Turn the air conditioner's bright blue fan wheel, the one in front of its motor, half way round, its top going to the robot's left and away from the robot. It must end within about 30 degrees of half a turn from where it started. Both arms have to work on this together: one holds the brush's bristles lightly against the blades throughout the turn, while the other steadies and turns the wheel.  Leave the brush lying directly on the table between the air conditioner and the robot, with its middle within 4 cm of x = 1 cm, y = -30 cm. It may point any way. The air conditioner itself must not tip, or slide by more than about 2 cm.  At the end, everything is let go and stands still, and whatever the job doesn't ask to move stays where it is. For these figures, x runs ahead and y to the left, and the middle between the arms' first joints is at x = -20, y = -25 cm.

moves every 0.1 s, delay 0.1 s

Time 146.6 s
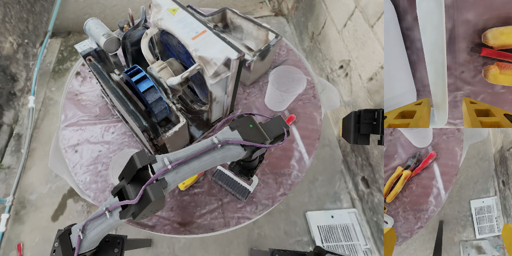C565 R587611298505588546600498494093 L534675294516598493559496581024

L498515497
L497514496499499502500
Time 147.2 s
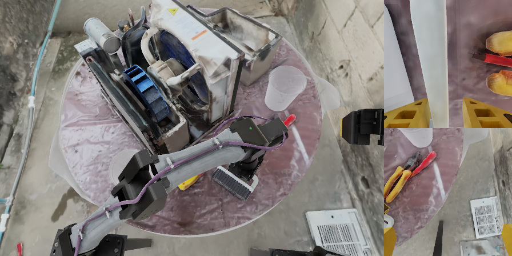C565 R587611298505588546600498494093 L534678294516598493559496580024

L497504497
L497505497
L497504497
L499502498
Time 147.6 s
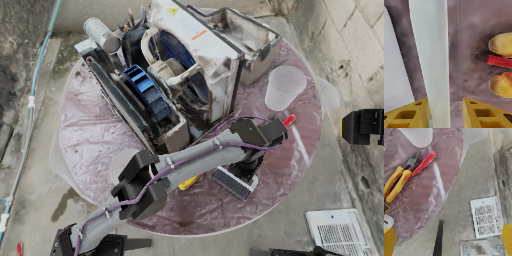C565 R587611298505588546600498494093 L534679294516598492559497581024

hold
hold
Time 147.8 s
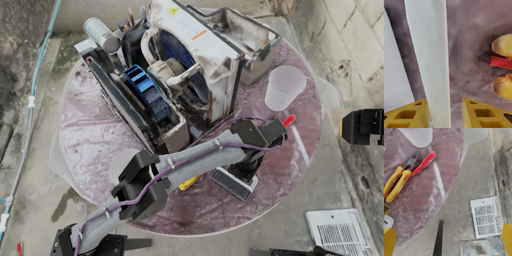C565 R587611298505588546600498494093 L534679293515599492559497581024

hold
hold
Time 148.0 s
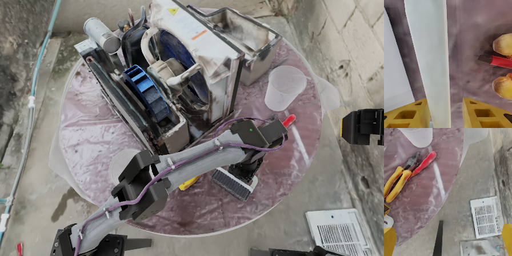C565 R587611298505588546600498494093 L534679293515599492559497581024

L499500500500500501476
L499500500500500501476
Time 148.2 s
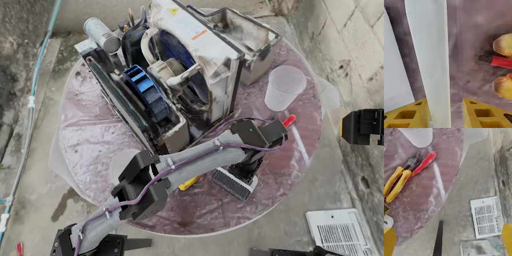C565 R587611298505588546600498494093 L534679293515599492558497581017

L499500500500500501490
L499500500500500501493
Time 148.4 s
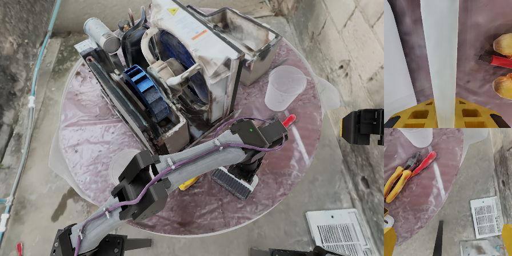C565 R587611298505588546600498494093 L534679293515599492558497581008

L499500500500500501493
L499500500500500501493
L492486499499501502493
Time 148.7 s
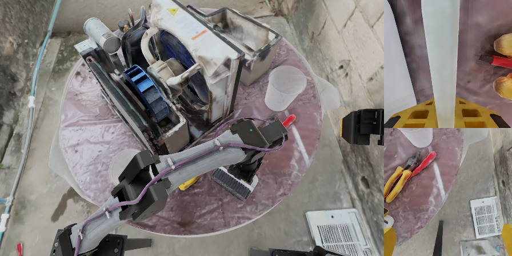C565 R587611298505588546600498494093 L534679293515599492558498581008

L485472498499502503493
L482449504502505498493
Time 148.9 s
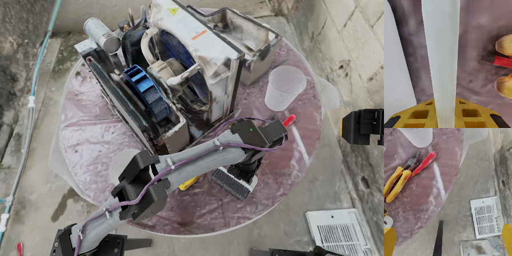C565 R587611298505588546600498494093 L533678293514599491559499581008

L480429510506507493493
R495498517505498498460 L481413517510510486493
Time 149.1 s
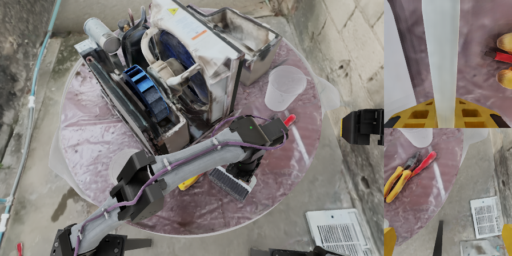C565 R587611298505588546600498494093 L531673292513599491560499580008

R490495534510496495460 L479408524513511482493
R468498544513492497469 L476414528514511481493
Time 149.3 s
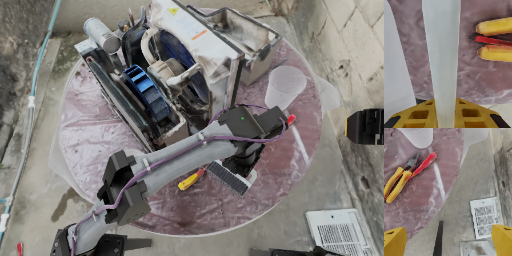C565 R586611300505588548600497495064 L529658294522598496562490578008

R450503546513490499488 L474425527515512482493
R435506539512489502494 L472434527516511482493
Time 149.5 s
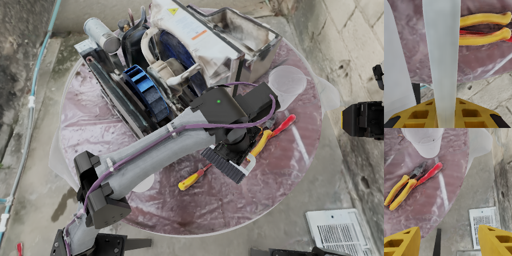C565 R580611306503585553600496502046 L525641299533594503562476574008

R430505532512490504500 L472436527517512480493
R428501528514491506500 L473431530521510476493
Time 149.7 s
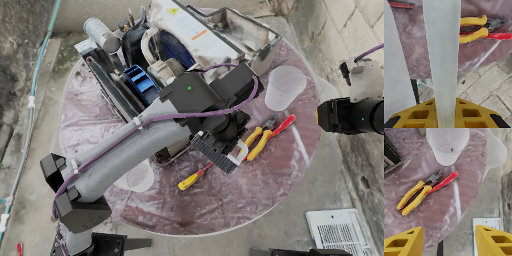C565 R568613310497583556599496512043 L519631302540592508563467570008

R427498526515491507500 L474424535525510472493
R425494526516490508500 L474421539529508470493
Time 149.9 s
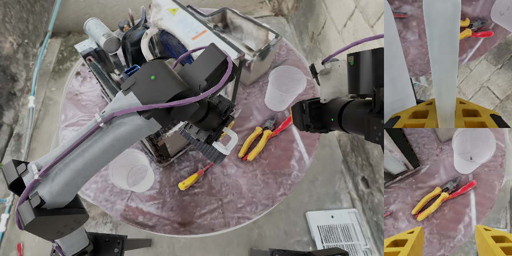C565 R556615313490581558598498520043 L512620306549586514560455566008

R424491526516490508500 L474419543532507468493
R422491526516490508500 L472421547535505467493
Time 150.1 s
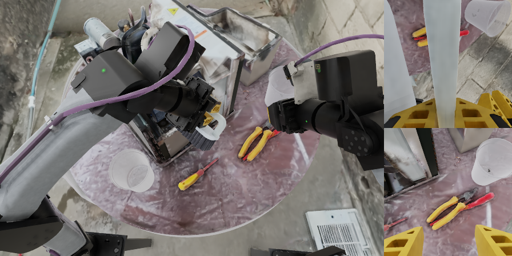C565 R543615315482576562596499528043 L505609311559577523553441560008

R421493524516490509500 L471422550538504467493
R421493522516490509500 L468423552540503467493
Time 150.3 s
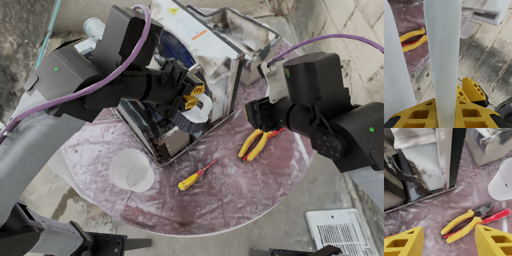C565 R530615317475572565593500536043 L497599317569565533543427553008

R421491521516490510500 L466422552542503468493
R419491519516490510500 L461429551543504469493
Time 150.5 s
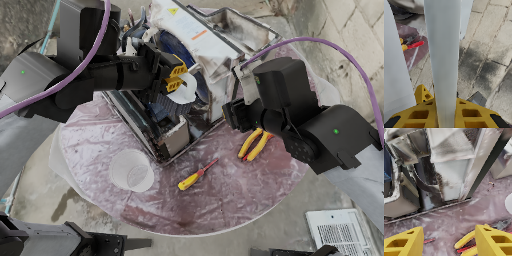C565 R518616319468568566590501543043 L490592325575550543531416544008

R418491517516489510500 L457433549544504471493
R421493515515490510500 L452452545539505475493
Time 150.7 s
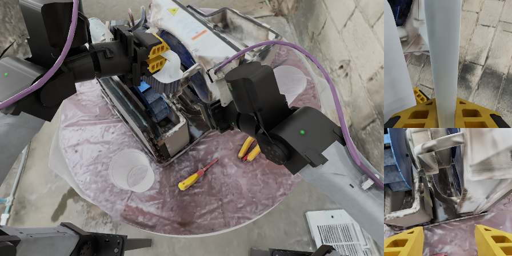C565 R505617320461564567587501550043 L481586334579533552517407533008

R425494514514491510500 L448465541535505479493
R436495514513493509500 L451485532526505483493
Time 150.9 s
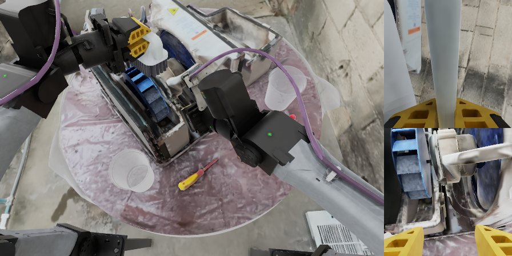C565 R493621321455561566583501556043 L472583343580518557506403522008

R444495515511494508500 L457502527519505487493
R460501515508496505500 L471524523508503491493
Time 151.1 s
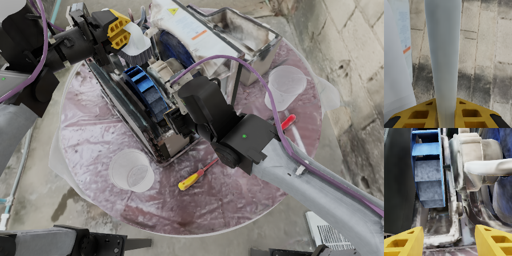C565 R484624321451559565580501560043 L462583348580507559497401515008

R470507514505498502500 L479541522499500494493
R481502511504499501500 L489530515500501496493
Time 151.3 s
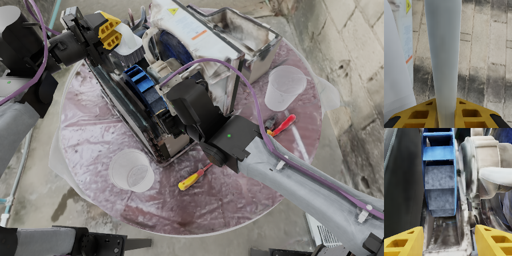C565 R479627323450558564579501561043 L457588352580504560493402516008

R486494508505499502500 L494513510504501498493
R489486506506499503500 L497498506508502499493
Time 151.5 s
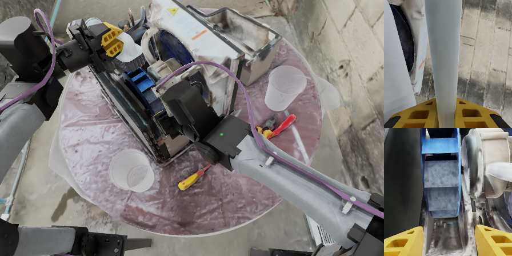C565 R477631324450559563579501561043 L456594353580506560491403522008

R490483505506499504500 L498495505509501499493
R490483505506499503500 L498497505509501500493
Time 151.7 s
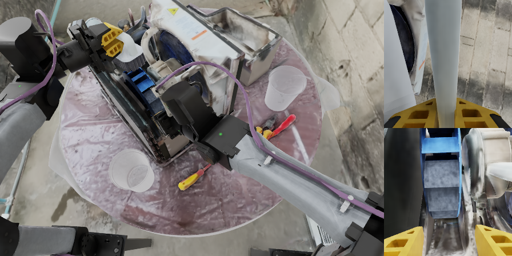C565 R477631324450559563579501561043 L456594354580506560490403522008

R490484505506499503500 L497497505509501500493
R492486505505499503500 L497498505508501500493
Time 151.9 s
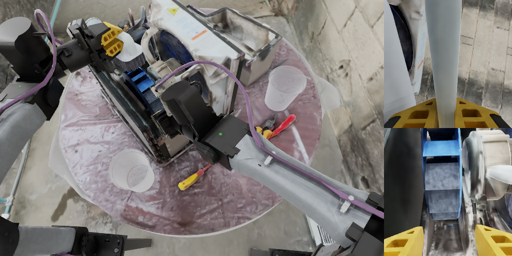C565 R476629324450558564579501562043 L456594354580504560490403521008

R495494503503500502500 L498499504507501500493
R498500502 L499496502506500500493
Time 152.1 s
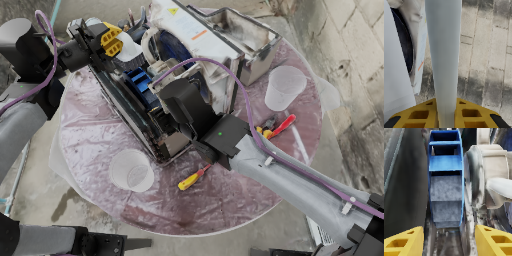C565 R475626325448554566578500562043 L455594354580504559490403520008

R499503501 L500493500505500500493
R500503500 L500492500504500500493
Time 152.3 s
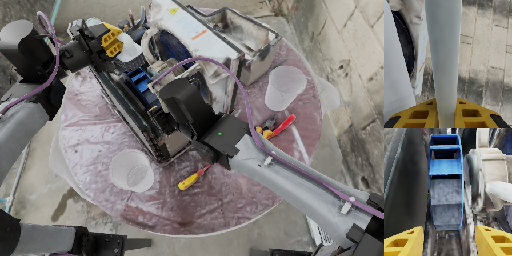C565 R475626325448554566579500562043 L455595355581502559490402518008

L500495500
L500497500
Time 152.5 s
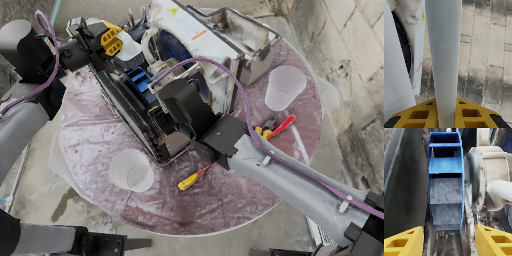C565 R475627326448554566579500562043 L455594355581501559490402516008

hold
hold
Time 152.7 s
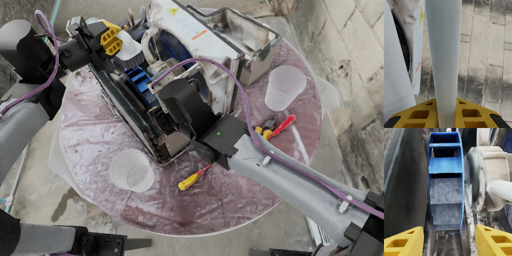C565 R475627326448554566579500562043 L455593355581501559490402515008

hold
L500502500
L501505499
L501508498
L501511498
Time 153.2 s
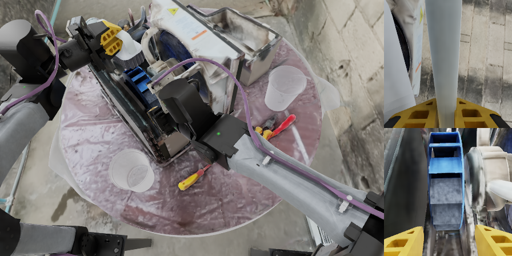C565 R475627326448554566579500562043 L455594355581500559490402515008

L501512498
L502510497
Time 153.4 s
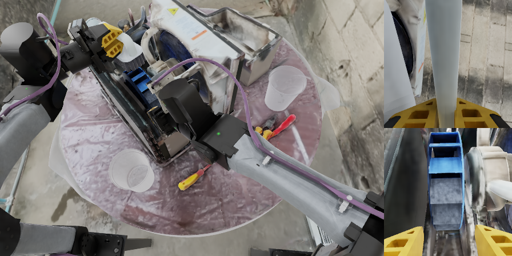C565 R475627326448554566579500562043 L455596355581501559490402516008

L502509497
L502509497
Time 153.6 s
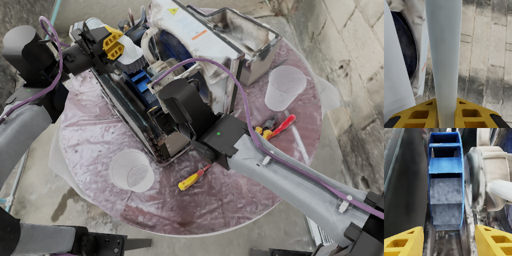C565 R475627326448554566579500562043 L455597354581501559490402516008

L502509496
L503509496
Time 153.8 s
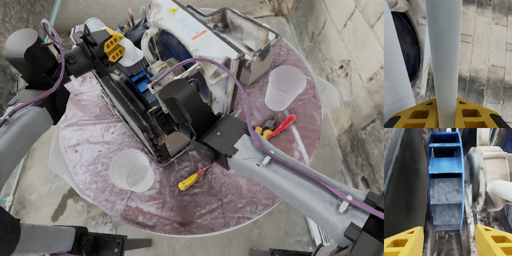C565 R475627326448554566579500562043 L455599354581501559490402516008

L503508496
L503507496
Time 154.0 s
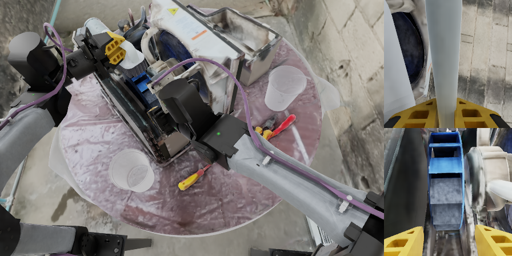C565 R475627326448554566579500562043 L455601354581501559490402517008

L503507496
L503507496
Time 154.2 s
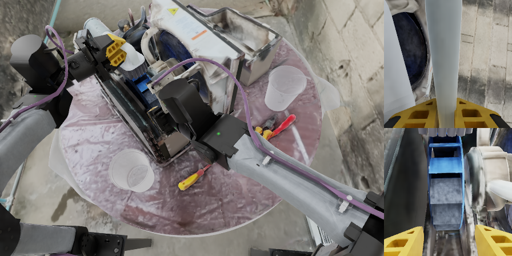C565 R475627326448554566579500562043 L455602354581501559490402516008

L503507496
L502506497
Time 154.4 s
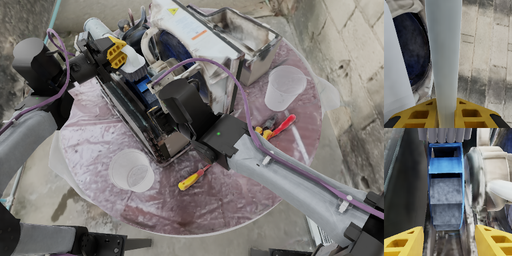C565 R475627326448554566579500562043 L455603353581501559490402517008

L502505497
L502505498
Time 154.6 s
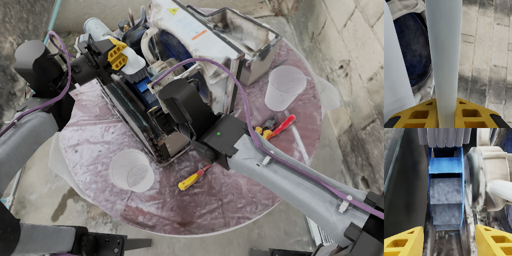C565 R475627326448554566579500562043 L455605353581501559490402516008

L502505498
L502506498
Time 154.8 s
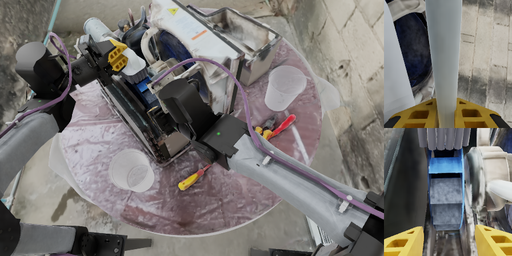C565 R475627326448554566579500562043 L455605353581501559490402516008

L502507498
L503509498
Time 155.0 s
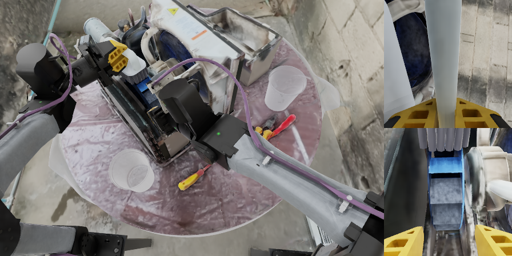C565 R475627326448554566579500562043 L455605353581500559490402515008

L503511498
L503513499
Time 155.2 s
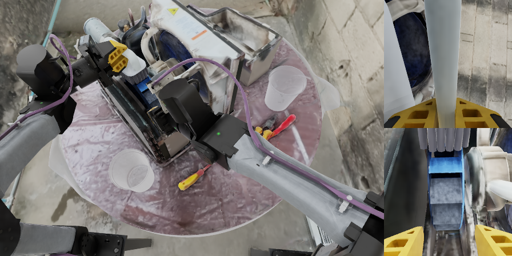C565 R475627326448554566579500562043 L455605353581499559490401513008

L503515499
L504517499497499501492
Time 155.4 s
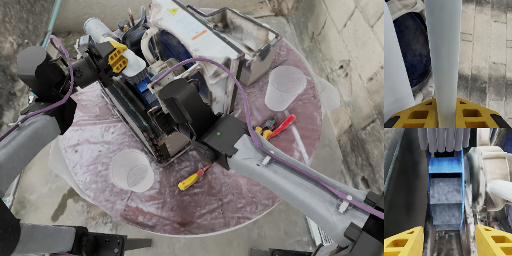C565 R475627326448554566579500562043 L455605352581498559489401512009

L504519499496499501492
L504521499495499501492
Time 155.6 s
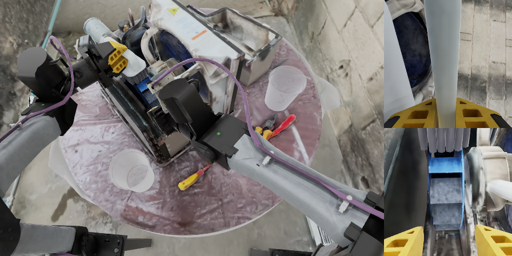C565 R475627326448554566579500562043 L455605352581498559489401510009

L504523499494499501492
L500500500500500500492
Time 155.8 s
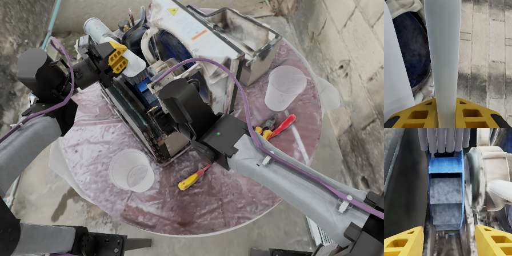C565 R475627326448554566579500562043 L455605352581497559489401509009

hold
hold
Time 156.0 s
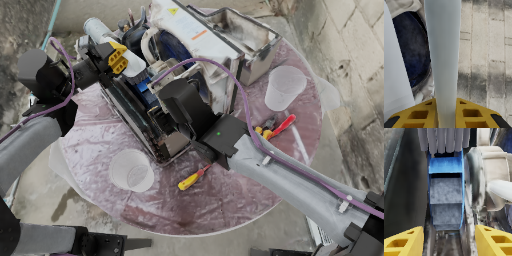C565 R475627326448554566579500562043 L455605352581496559489401508009

L502500500
R496516504500499499517 L503501500
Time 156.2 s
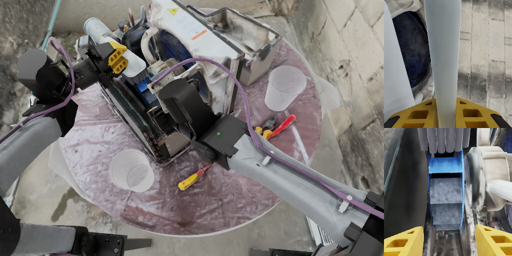C565 R475627326448554566579500562043 L455605352581496559489401508009

R492531509500499499517 L502502500
R486541516500499500509
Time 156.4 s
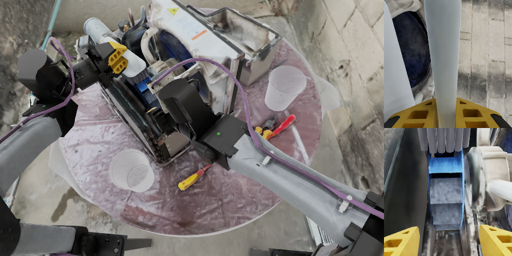C565 R474627326448554566579500562055 L455605352581496559489401508009

R481547523
R482539522
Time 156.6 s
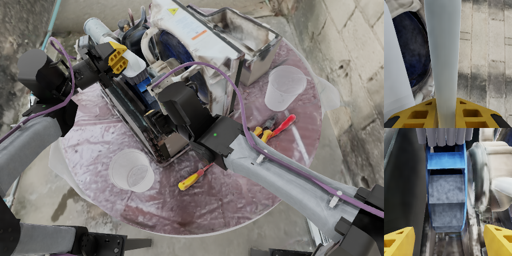C565 R473632327448555566579500562059 L455605352581496559489401508009

R486525518
R490507513502499502482
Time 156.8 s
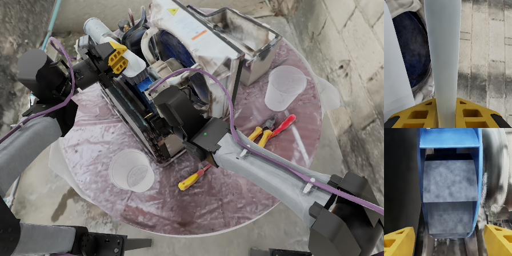C565 R471640329450557565579499562059 L455605352581496559489401508009

R491497511503499503482
R492495510503499503491
